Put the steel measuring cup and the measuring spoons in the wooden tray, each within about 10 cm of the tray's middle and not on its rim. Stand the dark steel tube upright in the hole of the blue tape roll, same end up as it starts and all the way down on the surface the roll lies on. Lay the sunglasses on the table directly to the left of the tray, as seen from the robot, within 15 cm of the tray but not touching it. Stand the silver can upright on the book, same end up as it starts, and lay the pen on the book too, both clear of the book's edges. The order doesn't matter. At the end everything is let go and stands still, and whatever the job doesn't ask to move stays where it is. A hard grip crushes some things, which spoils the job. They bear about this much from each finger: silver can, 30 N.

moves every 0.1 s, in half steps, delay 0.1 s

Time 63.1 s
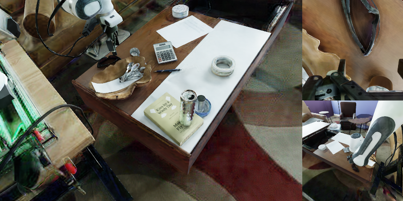C552 R440664460501600499511501599076e403503415

R570492526502598501500
R576498531502596500500
R580502532502596500500
R571506530504578499500
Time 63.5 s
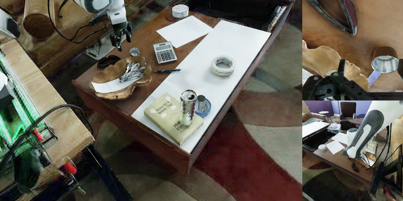C552 R452661462500600499556501583076e404504415

R559508529504562499500
R534510522504538501500
R515510519504524501500
R502508516504514501500
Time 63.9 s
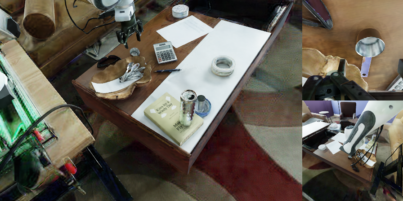C552 R461661464501600498576501565076e404508415

R497506513504510501500
R497504511504508501500
R496502509504508501500
R496502509502506501500
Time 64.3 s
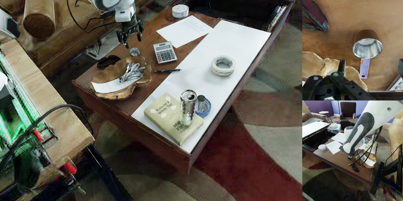C552 R462661465501600499579500562076e404510415

R497502505
hold
hold
hold
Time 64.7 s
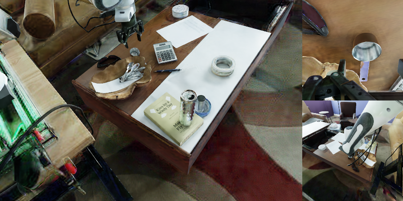C552 R461662466500600500580500560076e404510415

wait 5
R498514500500498500500
R498532499500496500500
R498548499
R500562498500494500500
R500566502502494500500
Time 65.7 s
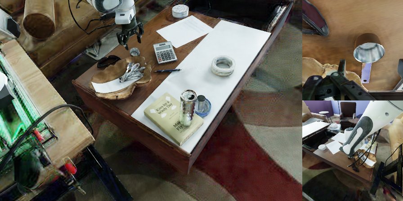C552 R461664465500600499579500561076e404512415

R503568505
R506558507
R510548508
R511534510
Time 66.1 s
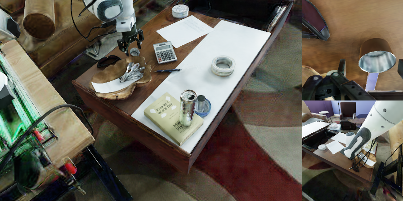C552 R460673464500600498578501563076e404521414

R511524510
R509514510
R508508508
R508504506
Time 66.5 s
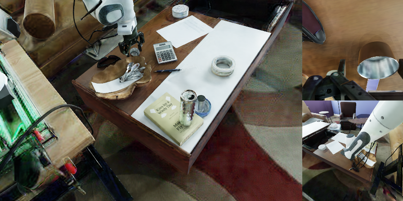C552 R460677465501600499578500563076e404526413

R507502502
R504502501502500501460
R504502501502500501460
R502502501502500501460
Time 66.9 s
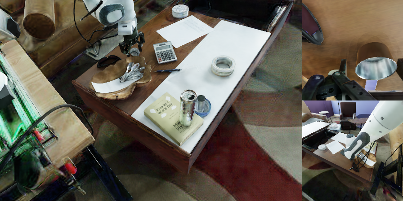C552 R461678465501600500578500563067e405526413

R502502501500498502460
R502502501500498500460
R500502500500498500460
R498502500500500500460
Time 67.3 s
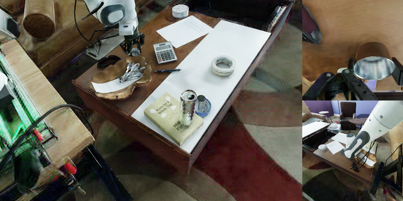C552 R461678466500600500578500563054e406526412

hold
hold
R498490517
R498478533
R499440537
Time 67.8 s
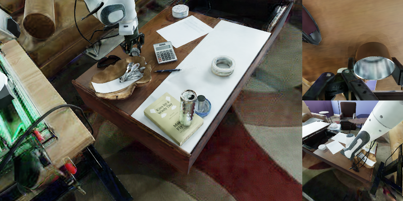C552 R461677466500600501578500563054e406526412

R498406533
R486386493495498497490
R472372451491496496490
R450384395486494493490
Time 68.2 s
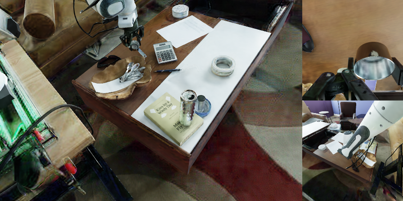C552 R461669473501600503578498563054e405521413

R434398356483490490490
R419422322483488488490
R408438302482486486490
R404454295482486486490
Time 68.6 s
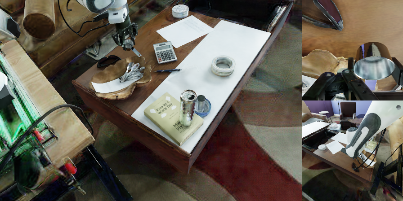C552 R455660458505600496575498566054e400505416

R407462296484486485490
R413476303485486487490
R421488311486486487490
R443514351489488488490
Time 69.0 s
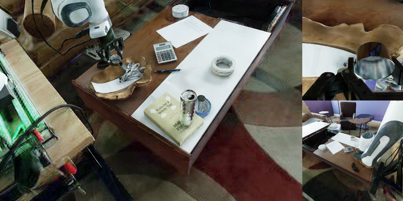C552 R440662431511599489570500572054e395498417

R465538389491492490490
R492550434494496493490
R511556462498498492490
R522544482501500494490
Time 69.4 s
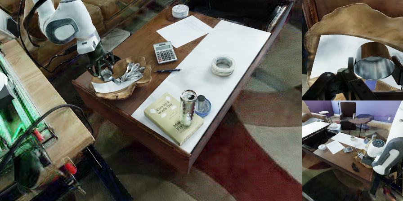C552 R431668416514598485567502575054e395502417

R527534493502500493490
R526522496
R524512496
R521504495
